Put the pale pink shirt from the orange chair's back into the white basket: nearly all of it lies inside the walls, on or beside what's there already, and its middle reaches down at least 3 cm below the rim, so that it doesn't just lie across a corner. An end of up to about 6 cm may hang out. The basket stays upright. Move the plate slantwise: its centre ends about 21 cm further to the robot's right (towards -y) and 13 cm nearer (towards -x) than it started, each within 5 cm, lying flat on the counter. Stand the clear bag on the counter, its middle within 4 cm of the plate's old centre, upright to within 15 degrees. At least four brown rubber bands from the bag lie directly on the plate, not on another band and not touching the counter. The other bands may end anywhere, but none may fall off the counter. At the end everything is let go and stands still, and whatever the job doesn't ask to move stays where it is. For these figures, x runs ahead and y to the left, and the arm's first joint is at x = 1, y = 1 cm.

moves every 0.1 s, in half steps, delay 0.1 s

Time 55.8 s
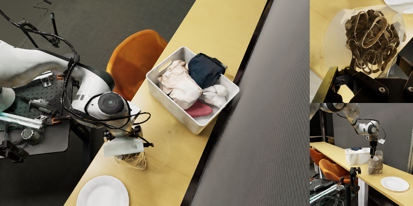C563 R473721318499600500401499485089e366611349

R504500500
R504500500
R504498502
R504498502
R503498504
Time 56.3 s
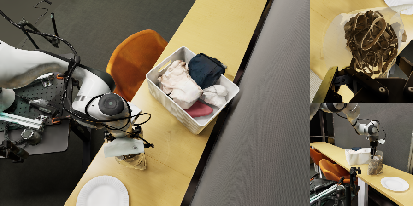C563 R473722317499600500401499485089e367611349

R500498504
R498498504
R498498504
R496500503
R496488503
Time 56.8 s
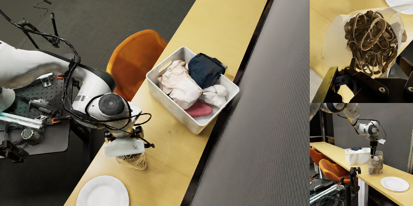C563 R474721318500600500401500485089e367611349

R495478502
R495468502
R490460502
R486454502
R483450503
R481460502
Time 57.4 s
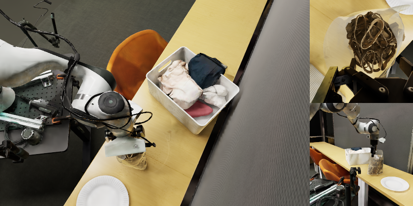C563 R475717318501600500401501485089e366611349

R480470504
R480480504
R480486504
R480488504
R480488504
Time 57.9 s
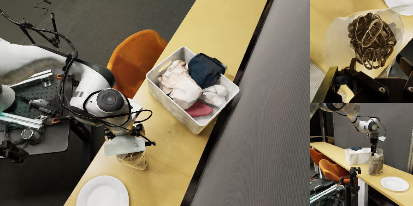C563 R475715317501600500401501485089e366609350

R483488503
R486490502
R487494503
R490498502
R490502502
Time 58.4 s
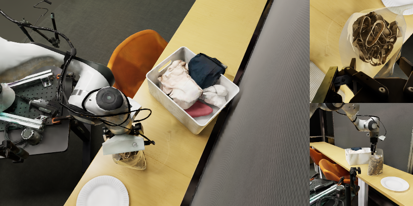C563 R474713318500600500401500485089e365608350

R493504501
R496504498
hold
hold
R504500500
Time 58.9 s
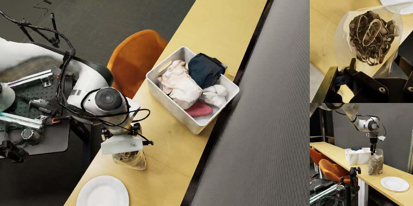C563 R472713318499600501401499485089e364608350

R506500501
R506500501
R504500500
R504500500
R504500497
R504500497
R504500497499500497479
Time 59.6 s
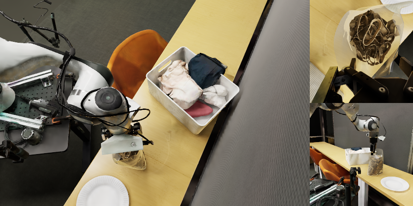C563 R473713318499600501401499485089e364608350

R504500497499500497479
R503500499498500499482
R500500500498500499492
hold
hold
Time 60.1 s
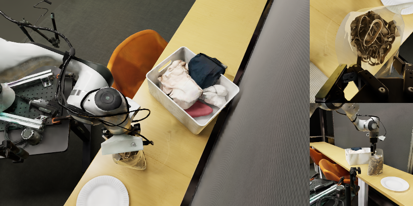C563 R473713318500600501401500485068e364608350

hold
hold
hold
hold
hold
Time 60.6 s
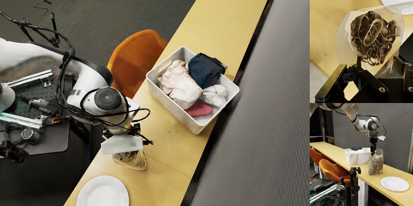C563 R473713318500600500401500485068e364608350

R501508498500498500500
R501518498500494500500
R504526497500490500500
R504530497500486500500
R506526496502488501500
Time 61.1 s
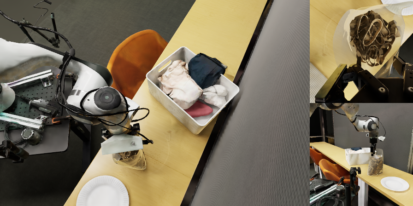C563 R472715318500600500402500482068e364608350

R509522495502492501500
R509518495
R509514495503498499514
R511512496503498499514
R511512496503498499512
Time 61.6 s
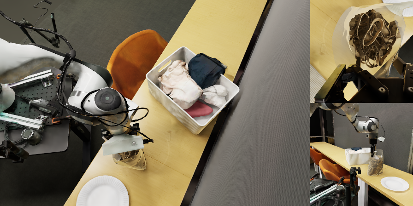C563 R472716318499600500402499479079e364608350

R511512496
R511508496
R511504496
R507500499
R504498500
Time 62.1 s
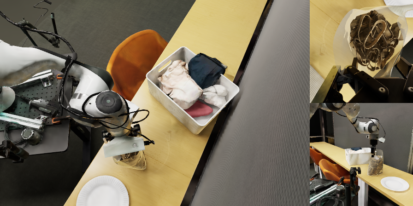C563 R473718317500600500402500478082e365609349

R501498503
R498498504
R496498503
R496504503
R496510503
R496514503
R496518503
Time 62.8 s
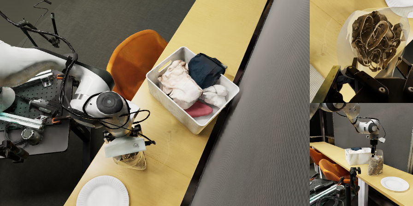C563 R473718317500600501402500478082e366610349

R497520501
R500518500
R500514500
R500510500
R500506500
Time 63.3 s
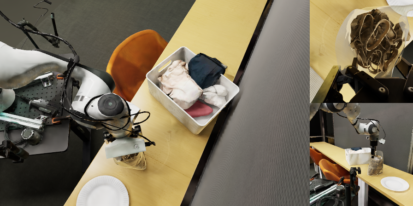C563 R473721318499600501402499478082e366611348

hold
hold
hold
hold
hold
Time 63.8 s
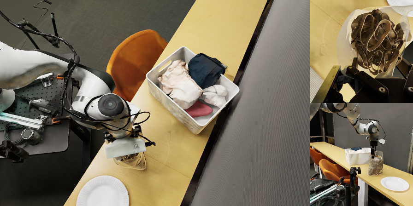C563 R474721318500600501402500478082e366611348

hold
hold
hold
hold
R496498498
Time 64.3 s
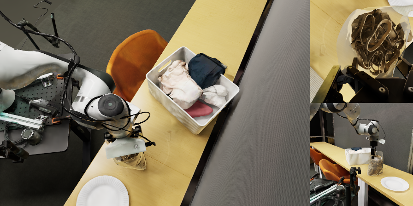C563 R473722317500600501402500478082e366611348

R496498498
R496498498
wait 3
R499496502
R499496502498500499460
R499496502500500500460
R499496502500500500460
R499498502500500500460
R499498502500500500460
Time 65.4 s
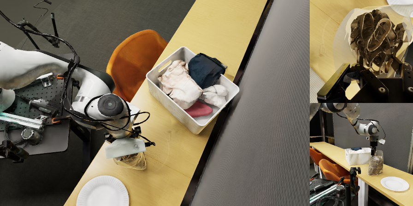C563 R473722317500600501402500478054e366611349

R499498502500500500460
R499498502500500500460
R500498500500500500460
hold
hold
